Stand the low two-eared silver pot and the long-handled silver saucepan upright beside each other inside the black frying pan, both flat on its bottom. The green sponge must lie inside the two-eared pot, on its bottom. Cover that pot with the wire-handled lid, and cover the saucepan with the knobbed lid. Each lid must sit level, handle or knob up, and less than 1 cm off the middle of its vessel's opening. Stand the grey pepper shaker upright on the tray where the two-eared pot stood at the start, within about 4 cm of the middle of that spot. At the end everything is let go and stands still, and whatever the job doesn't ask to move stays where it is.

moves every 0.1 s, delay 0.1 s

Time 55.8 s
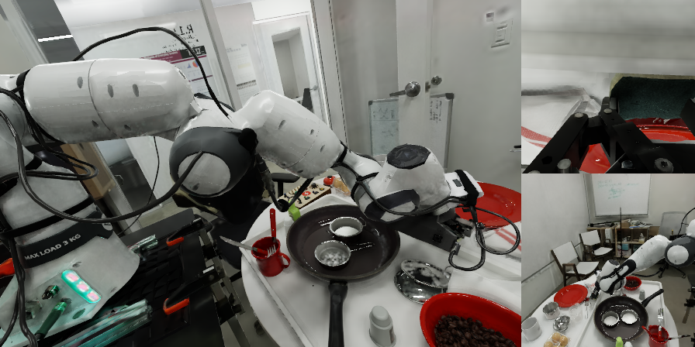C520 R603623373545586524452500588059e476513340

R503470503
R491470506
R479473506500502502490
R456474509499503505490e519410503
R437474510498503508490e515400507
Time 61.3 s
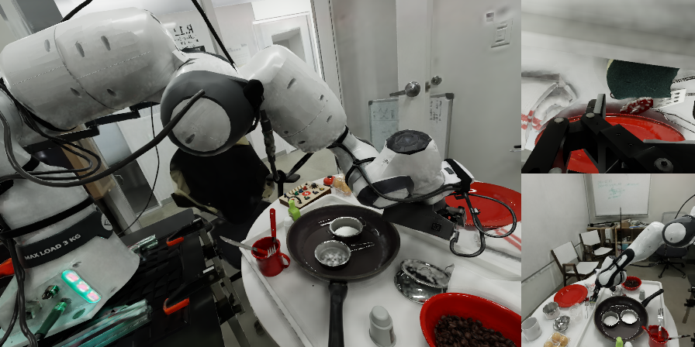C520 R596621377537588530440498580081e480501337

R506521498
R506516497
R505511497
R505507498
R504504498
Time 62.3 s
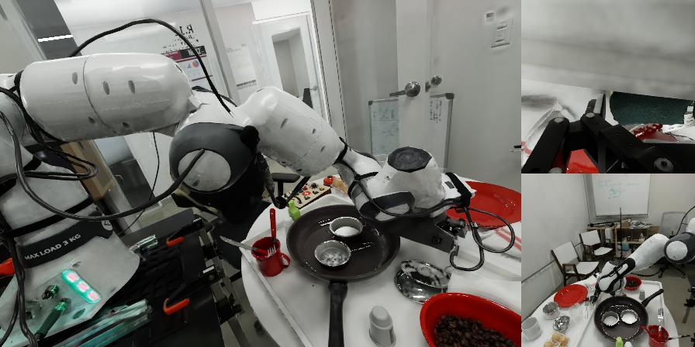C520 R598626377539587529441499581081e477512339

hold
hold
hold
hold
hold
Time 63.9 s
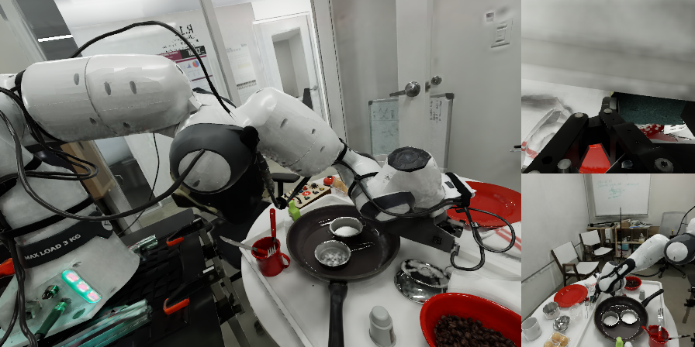C520 R598627376539588528441500581059e476513340

hold
hold
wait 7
R501497501500502499490
R502496501500504500490
R503494503499506500490
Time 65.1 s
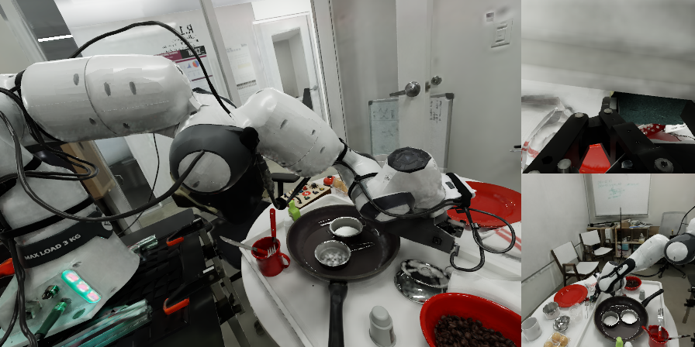C520 R599626376540587529443499582059e476513340

R503493504499507501490
R505490505498508500490
R506487505498509501490
R507480504498508501490
R507475502498506501490
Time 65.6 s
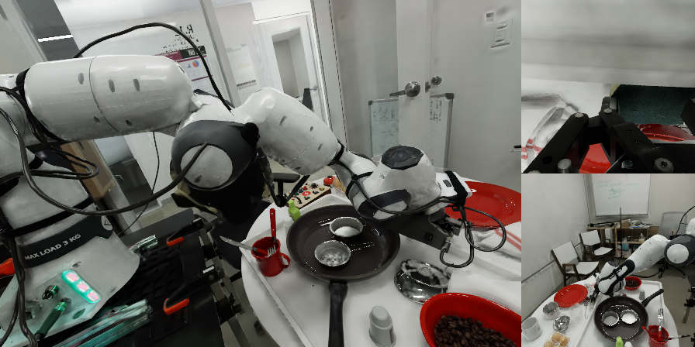C520 R600623378543586525452498588058e477510342

R503468499498504501490
R497464495497502502490
R492466493497501503490
R489468491497501503490
R488478490497500504490
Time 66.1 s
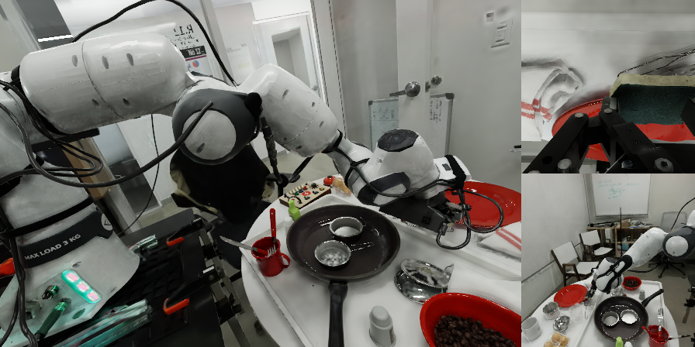C520 R603613380546585525454499589058e480502342

R487487489497500504490
R488493489497500504490
R490496490497501503490
R492497491497501502490
R493496492498501502490
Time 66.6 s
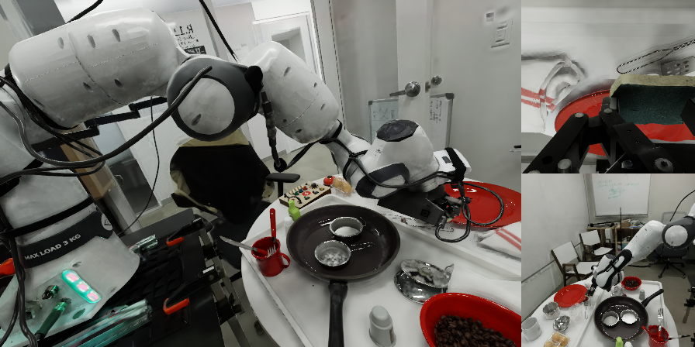C520 R601611378545586524454499589058e481495342

R494497495
R493499498
R494501500
R495503501
R497503502
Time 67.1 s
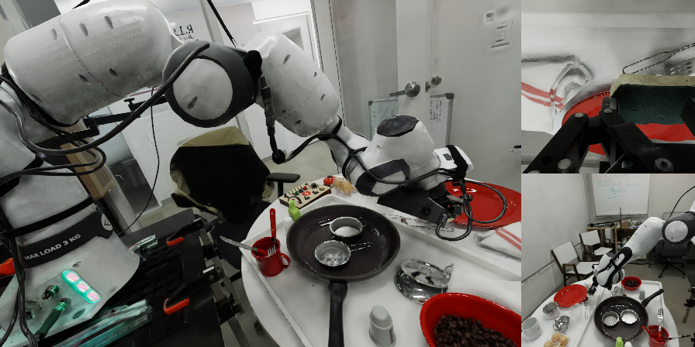C520 R600610377543587522455500589058e482491341

R499503502
R501501502
R502500501
R503500501
R503500500
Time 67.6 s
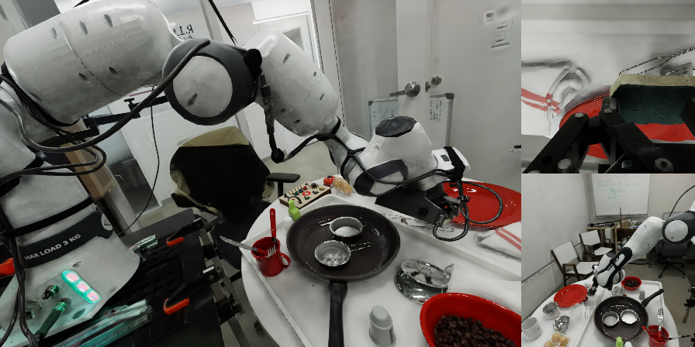C520 R599610377543588522454500589058e482491342

R503500500
R503500500
R503500500
R503500500
R502501500
R501502500
R501502500
R500502500
R500502500
R491499503
R482496506499500501490
R461490511499500502490
R442484515498499503490
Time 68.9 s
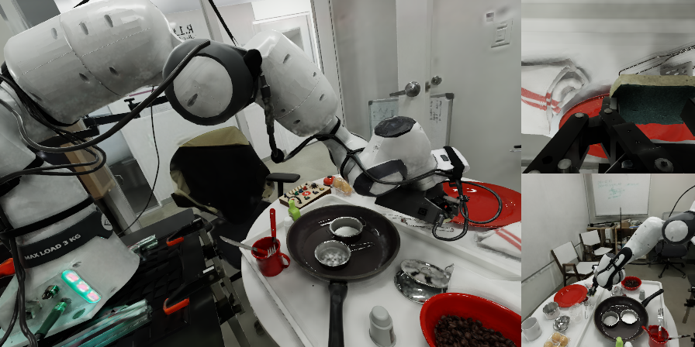C520 R598611378543587522455500589058e482488343

R425480517497499505490
R414477516497499507490
R408477513496500507490
R405478510496500507490
R403482508495500507490
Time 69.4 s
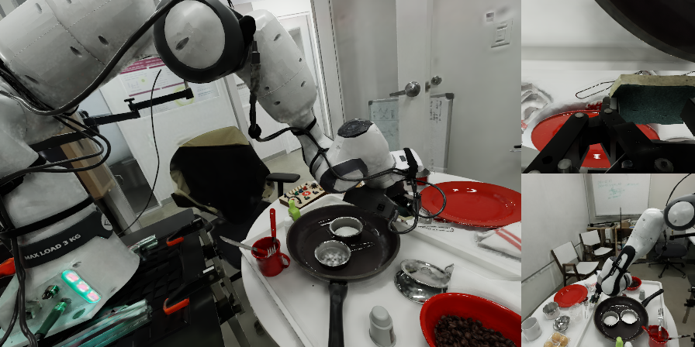C520 R576609387539589521454499589058e481474348

R403485508495500507490
R411489506496500506490
R419491505496500505490
R438493501497499504490
R453495498498499503490
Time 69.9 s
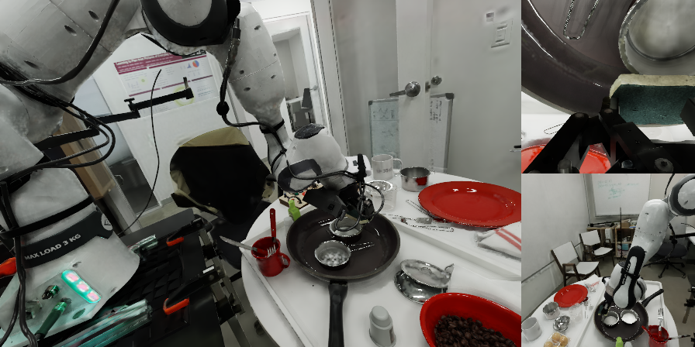C520 R548610393533593517455499589058e477463355

R470493496
R481490495
R486488496
R488487497
R488488498
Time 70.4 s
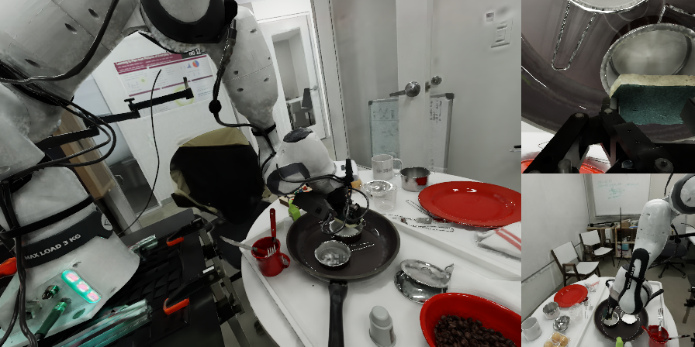C520 R544611392532593517454500589058e476461356

R488488498
R488490498
R488494498
R490498499
R493501501
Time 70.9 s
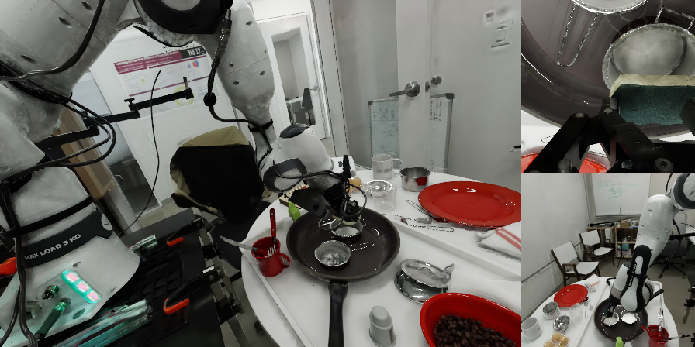C520 R542608391532593516454500589058e475458356

R497502502
R500503502
R502502501
R503502501
R503502501
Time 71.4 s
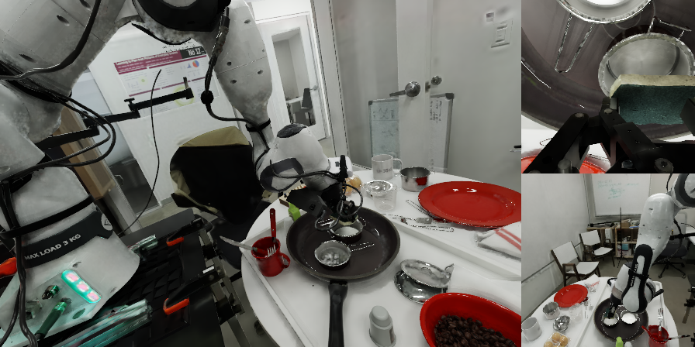C520 R541608391532593517454500589058e475457356

R503502501
R503502501
R503502501
R503502501
R503502501
R502502501
R502503501
R501503501
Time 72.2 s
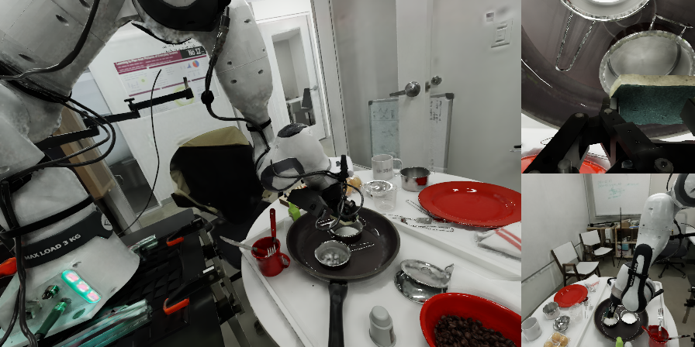C520 R541607391532593517454499589058e475457356

R501503500
R500502500
hold
hold
hold
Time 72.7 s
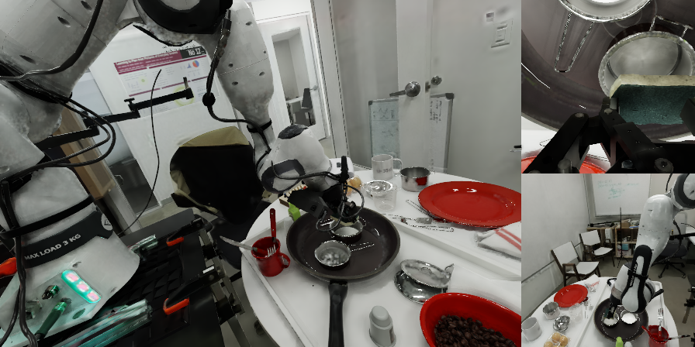C520 R541609391532593517454499589058e476459356

hold
R500506499
R499512499
R499518499
R500521499
R501518500
R502514500
R502509501
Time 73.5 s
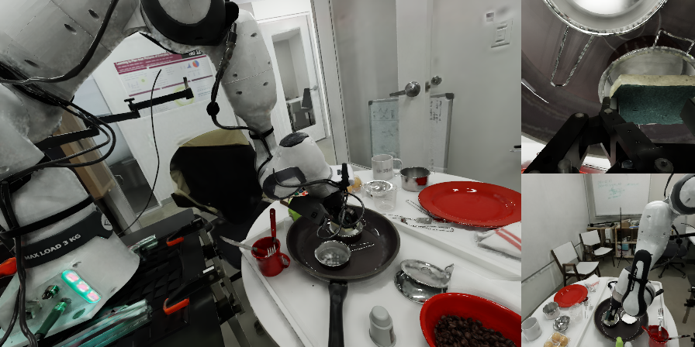C520 R541614391531594517454499589058e477463356

R502505501
R502503501
R502501501
hold
hold
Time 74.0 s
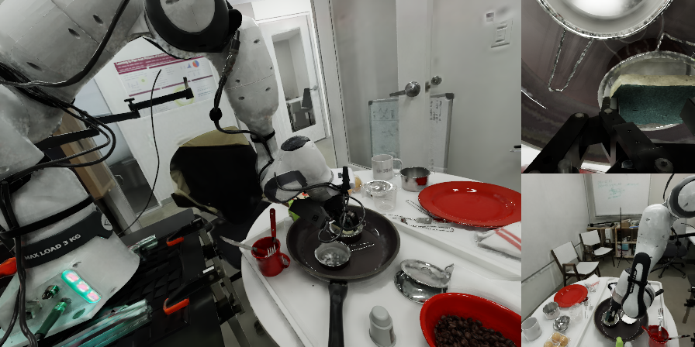C520 R541616391532593517454499589058e477465356

hold
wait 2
R500500500499500500519
R500500500499500500519
R500500500499500500518
R500500500499500500512
